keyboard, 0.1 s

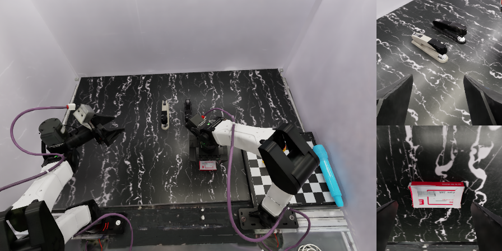R 60 797 351, 0 98 20, 100 0 0, 90. L -275 630 426, 73 8 68, 68 -1 -73, 64. Camera 835, -2 84 55, 100 2 0

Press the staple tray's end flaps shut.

R> f3
